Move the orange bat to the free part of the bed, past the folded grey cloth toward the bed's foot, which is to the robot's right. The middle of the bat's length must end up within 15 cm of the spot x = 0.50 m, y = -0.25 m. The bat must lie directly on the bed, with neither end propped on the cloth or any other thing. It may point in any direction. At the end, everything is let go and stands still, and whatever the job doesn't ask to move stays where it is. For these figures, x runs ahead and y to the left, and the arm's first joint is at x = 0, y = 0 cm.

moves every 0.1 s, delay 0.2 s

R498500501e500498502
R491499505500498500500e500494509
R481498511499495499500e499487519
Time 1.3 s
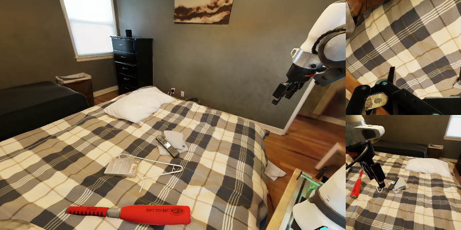C530 R623560388506597523412516456088e661492261

R467497519499493499500e497478533
R451496527498490498500e491469548
R435498533498487498500e484462562
R418503536497485498500e474459575
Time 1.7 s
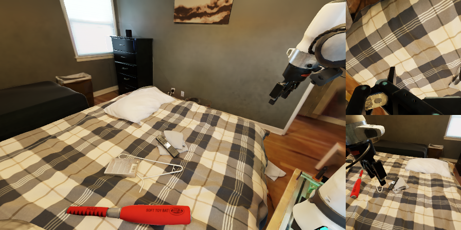C530 R617560390505597524415517450088e661489266

R401509536496483498500e463459585
R386517532495482497500e451462592
R372526525495480497500e438468595
R404522519495486498500e448479572
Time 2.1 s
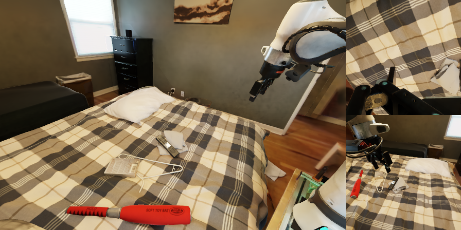C530 R596561396503597523424518437088e657481281

R396530511495485498500e438487569
R384538500495483498500e429495567
R362550483495479499500e415504567
R392541485496484499500e431506550
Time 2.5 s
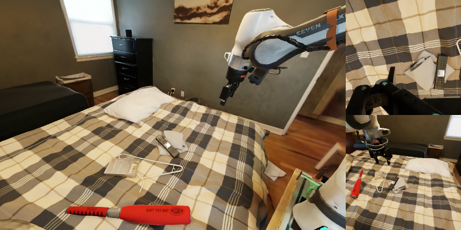C530 R561570398502598520440517422088e640474303

R388552473495484499500e423515547
R385562460494483500500e417524541
R410546468495487501500e436521529
R403558451495485500500e427529524
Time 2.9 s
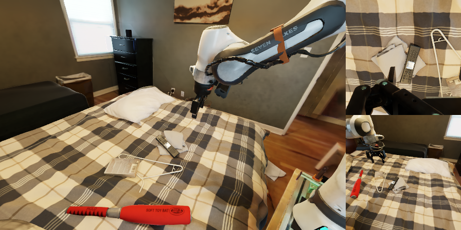C530 R527585387501599516457514411088e620476316

R402568438495484500500e421537517
R425552454496489500500e439531511
R424563439495488500500e434539506
R427569429494487500500e434545500
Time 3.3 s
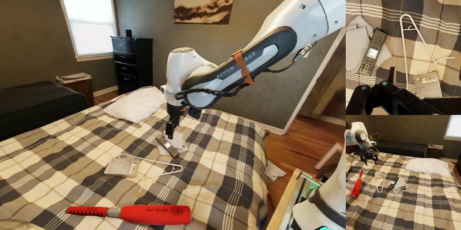C530 R504601371500599511471511405088e603483321

R427576415494486501500e432551494
R445558436495490501500e449541495
R453558438495491501500e453542492
R460553443495492501500e459541491
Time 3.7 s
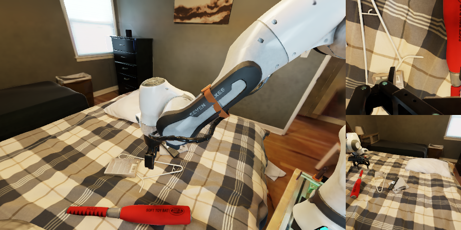C530 R486621347500600506486506401088e586493321

R465550442495492501500e464540489
R470544447496493501500e469536489
R477532463497495501500e478528491
R482517481498498501500e487518496
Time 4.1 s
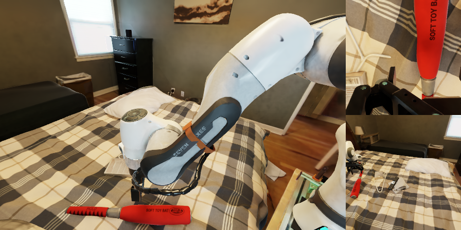C530 R477640326501600502497502400088e573505317

R486505495
R489498501
R491496502
R493497502
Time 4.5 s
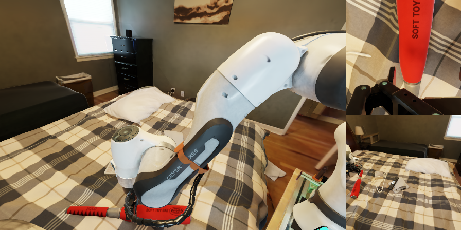C530 R475645321501600502500502400088e569510315

R496499501
R498501500
hold
R500501498
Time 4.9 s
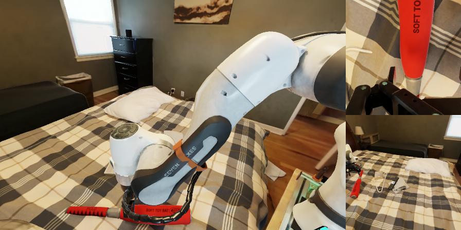C530 R473644321500600501498501400088e569510315

hold
hold
hold
hold
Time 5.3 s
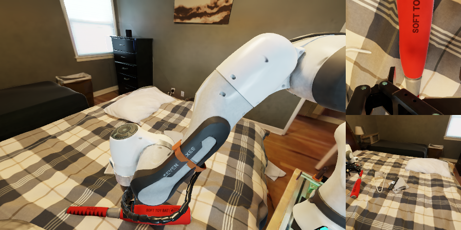C530 R473644321500600500498500400088e569511315

hold
R499513503
R497527504
R495540505
R493548505
R491551505
R491551504
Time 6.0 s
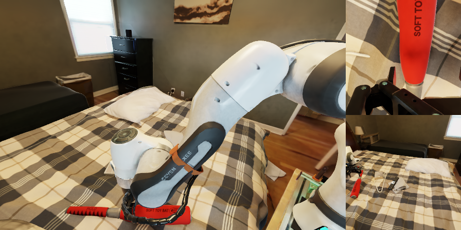C530 R473652322502600500498500400088e566515316

R491549504
R492548504
R492540504501499503500
R492534504502499503500
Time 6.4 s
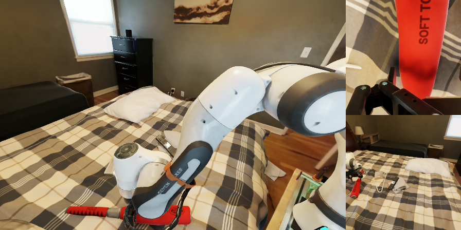C530 R473667321503600499498499400088e562525317

R492521505502499502460
R493510505502499502460
R493503505502499502460
R494500504502499502460
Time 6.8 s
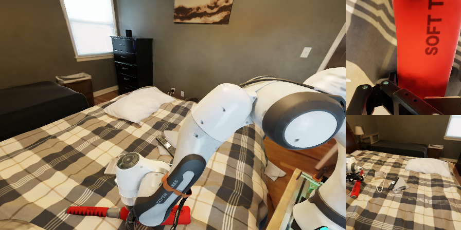C530 R473675322502600498497498400076e559532318

R496500501502498502460
R497501500502498501460
R497502500502498502460
R497502500502499502460
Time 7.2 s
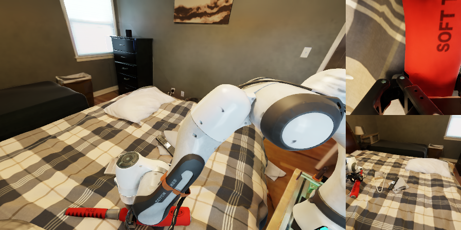C530 R472675323502600498497498400055e559532318

R497502500502499502460
R498502500
R498502500
R499502500
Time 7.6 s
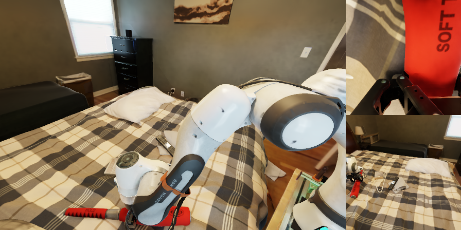C530 R471675322501600499498499400055e559532318

R500502501
R501494501
R501486501
R501472501
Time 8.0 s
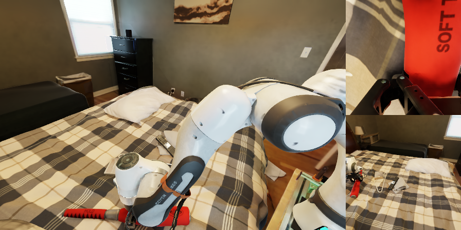C530 R471675322500600499498499400055e559532317

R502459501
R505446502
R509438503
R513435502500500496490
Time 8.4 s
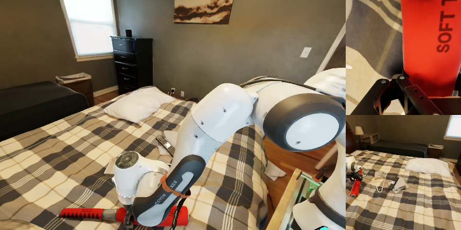C530 R468670322497600500499500400055e560529316

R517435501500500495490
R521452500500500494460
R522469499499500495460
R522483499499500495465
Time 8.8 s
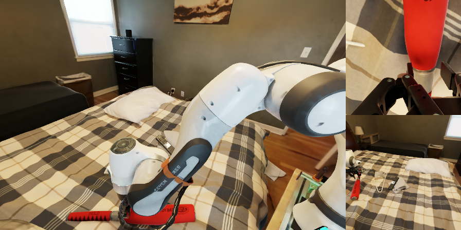C530 R466654323496600501499501400036e563521316

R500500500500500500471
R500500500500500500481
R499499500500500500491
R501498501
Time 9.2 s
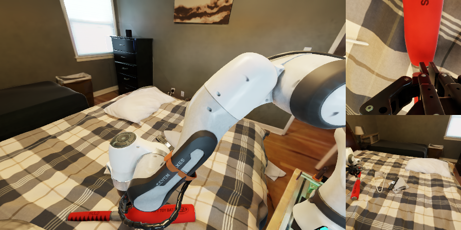C530 R467652322496600501499501400005e565518316

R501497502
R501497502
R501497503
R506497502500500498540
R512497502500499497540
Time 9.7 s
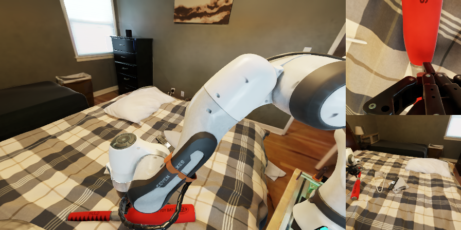C530 R466653322495600501499501400000e564518316

R517496501500499497540
R522496501499498496540
R526494500499498495540
R528492500499498495540
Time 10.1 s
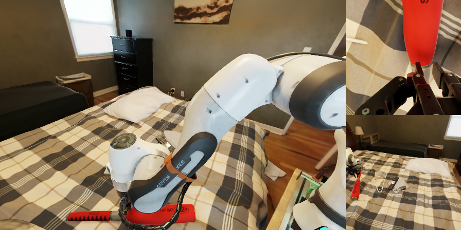C530 R467653322495600501500501400030e565518316

R529489499499498495540
R530488498499498495540
R526502498499498496531
R522516498499498496521
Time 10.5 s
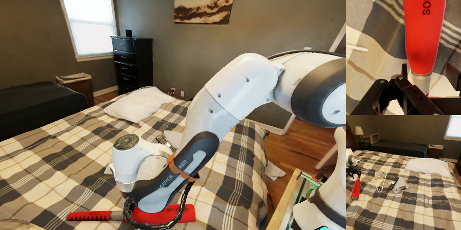C530 R471654322498600501502501400067e565517316

R518529498499499497512
R512538499
R507544500
R503546501
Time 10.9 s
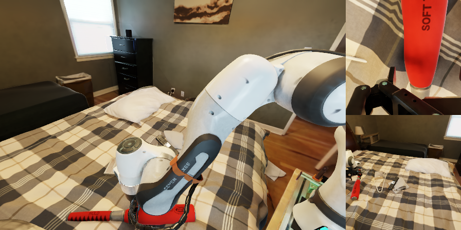C530 R476660322501600501503501400088e564519316

R500540502
R497533503
R496520504500500501460
R495510504500500501460
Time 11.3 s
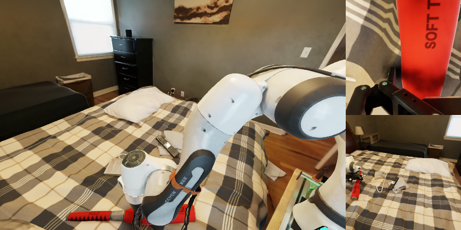C530 R478672321502600500503500400088e561526317

R496502504500500500460
R497499504500500500460
R499499503500500500460
R500500501500500500460
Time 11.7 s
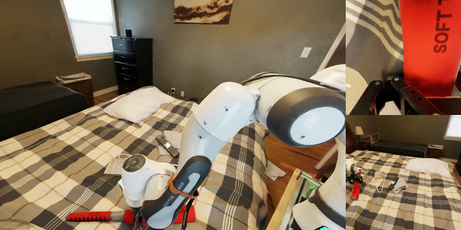C530 R477675322501600500503500400062e560529317

R500501501500500500460
R501501501500500500460
R501501501500500500460
hold
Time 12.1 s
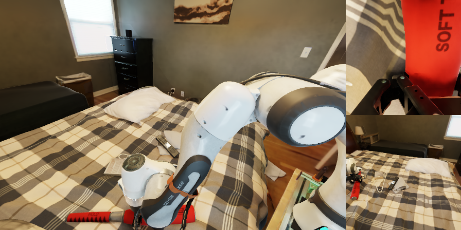C530 R476675322501600500503500400054e560529317

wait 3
R501493501
R500485501
R500471501
R500457500
R501445499
R506437496
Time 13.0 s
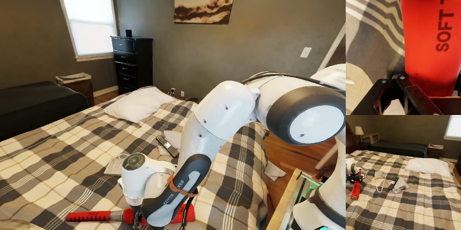C530 R476673323500600500503500400055e561528317

R511435495
R514435495499500497490
R516451495499500497490
R516466495499500497490
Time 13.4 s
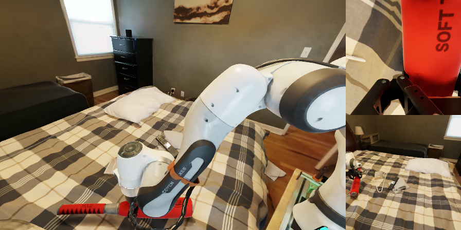C530 R472658323498600501503501400055e564520317

R516480494499500497490
R515488494499500497490
R513489494
R511488494
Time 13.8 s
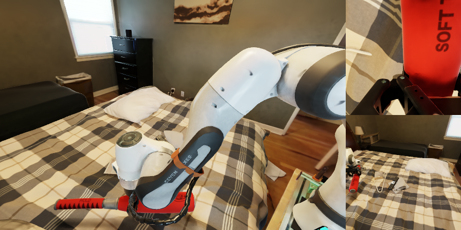C530 R474653323499600501503501400055e567514317

R509487495
R506489496
R504493497
R502497498
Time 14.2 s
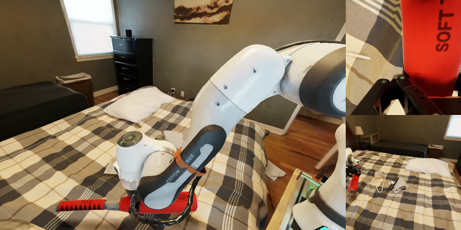C530 R476650322501600501504501400055e568513317

R501501499
R499503499
R498503499
R497503500
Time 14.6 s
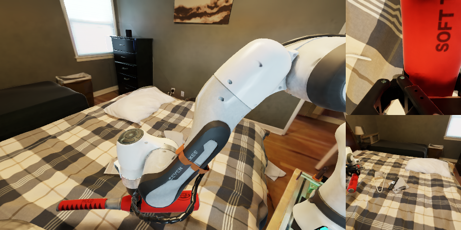C530 R477649322501600500503500400054e569511317

R497502500
R497502500
R497502500
R497502500
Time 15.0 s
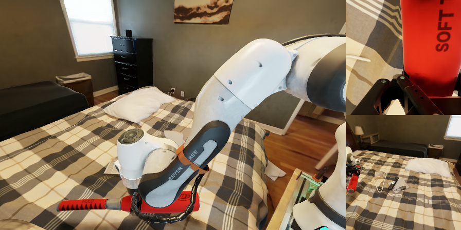C530 R477649322501600500503500400054e569511317

R497502500
R503497506
R509492512500501500490
R520487521500503500490
R530482529500505500490
R538480533501507501490
R542479534501508501490
R544480532501509502490
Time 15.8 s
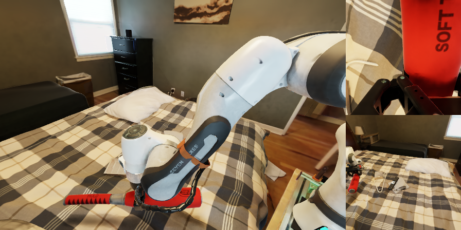C530 R482648329502600500499500400054e571508319

R545482530500509502490
R545484530500510502490
R545485530500511502490
R544487531501511502490
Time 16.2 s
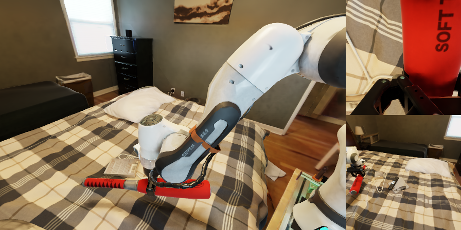C530 R492644339503600500490500401054e577502322

R543487531501511502490
R543488530501512502490
R542488530501513502490
R542489530501514502490
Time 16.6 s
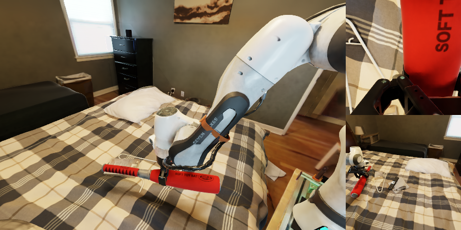C530 R504643349503600500479500402054e583497324

R542489530501514502490
R541489529501515502490
R541490529501515502490
R540490529501516502490
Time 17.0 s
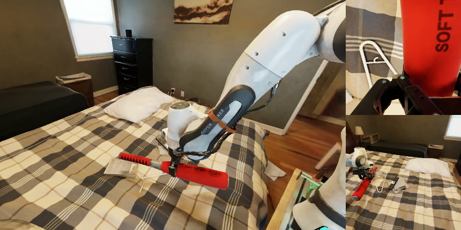C530 R515642359503600499467500406054e588493327

R540491529501516502490
R540491529502517502490
R539491529502517502490
R539492529502517502490
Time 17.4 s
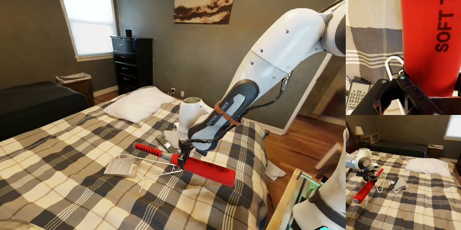C530 R526641369503600499454500411054e592491329

R539492529502517502490
R539492529502518502490
R538493529502518502490
R538493529501518502490
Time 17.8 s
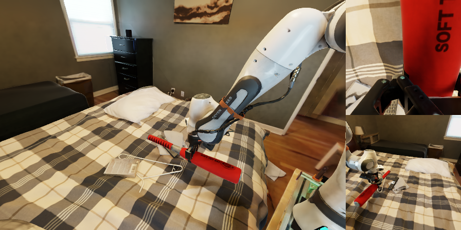C530 R538641379503600499441501419054e596489331

R537493529501517502490
R537494530502517502490
R537494530502517502490
R537495530502517501490
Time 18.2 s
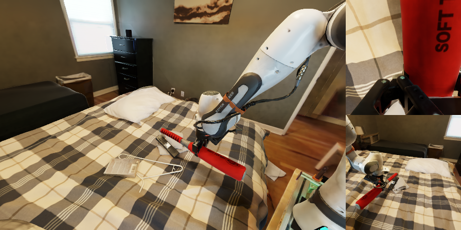C530 R547641388503600499431501428054e599489334

R537496529502517501490
R536496530502516501490
R536498530502516501490
R536499530502516501490
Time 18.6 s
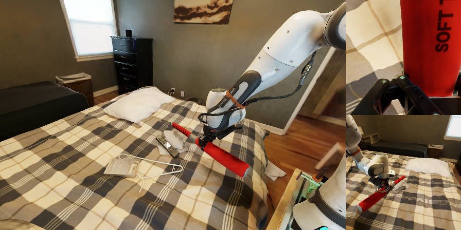C530 R558641398502600499421501439054e602488337

R536501531502516501490
R536503532502515501490
R535505534502514501490
R535508536502513501490
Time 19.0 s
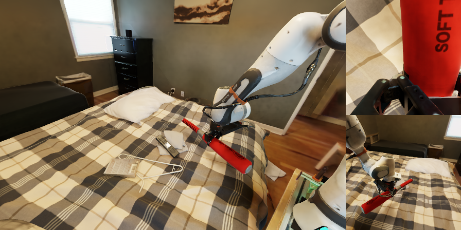C530 R571640407502600499412501453054e605489341

R534509538502512500490
R534512539502512500490
R534513539502511500490
R534516538501510500490
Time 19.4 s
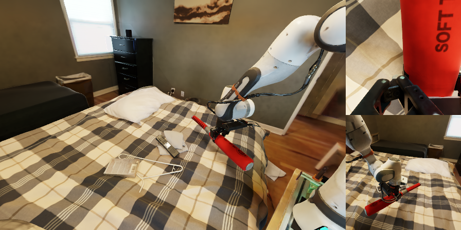C530 R582642416501600499406500466055e607490345

R534518538501509500490
R533521538501509499490
R532524537501508499490
R530530534501507500490
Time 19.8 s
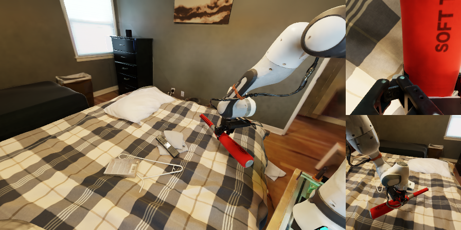C530 R591645425501600499403500474055e608493351

R527534532501506500490
R518528524501504500490
R512529521
R507529518
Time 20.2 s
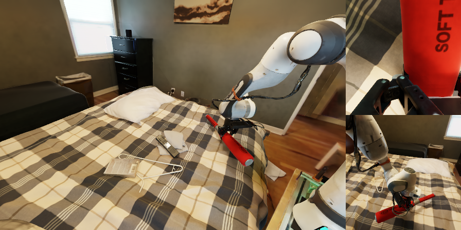C530 R600652432501600498402501482055e608499358

R505528516
R504523514
R503521512
R502518511
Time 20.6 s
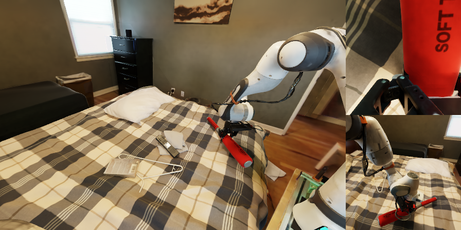C530 R604660436502600498402501483055e608505364

R501517509
R501515509
R501514508
R501513508
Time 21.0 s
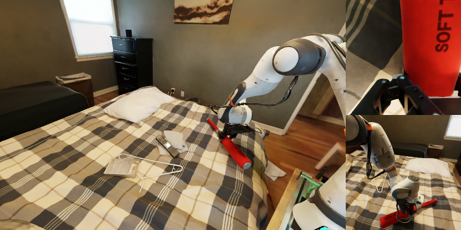C530 R604664437502600498402501483055e608509367

R501513507
R500512507
R500509507
R500506507
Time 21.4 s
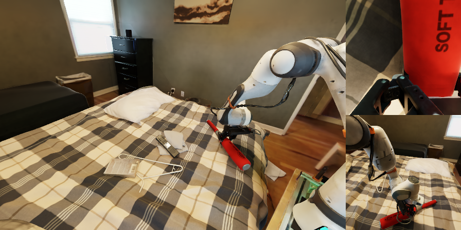C530 R604667437502600498402501483055e608511368

R500504507
R500503506
R501503505
R501502503
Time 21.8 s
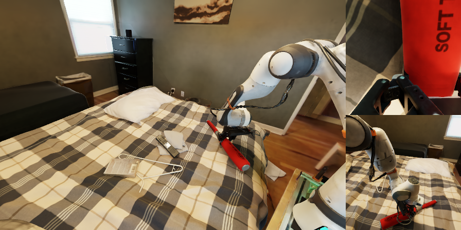C530 R604668438501600499401501483055e608512369

R500502501
hold
hold
R499499500500500500534
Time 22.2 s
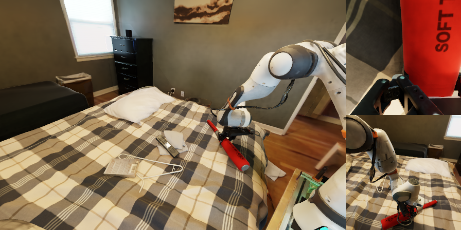C530 R605669439501600500401501483055e608513370

R500498500500500500534
R501498500500500500534
R501497499500500500526
R501488498500500500517
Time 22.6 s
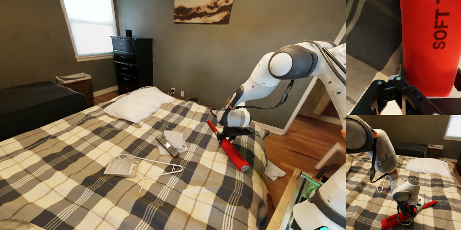C530 R604669439501600500401501483067e608513370

R501479498500500500508
R501464497
R502452495
R503444490
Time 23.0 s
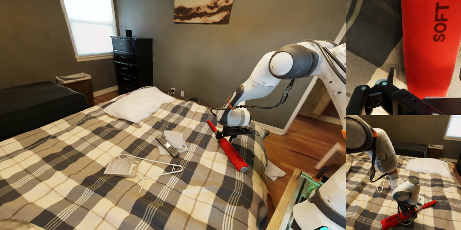C530 R604666441500600502401500483088e609511368

R503441485497500499500
R503440482496500498500
R504441480496500498500
R504457480496501498500
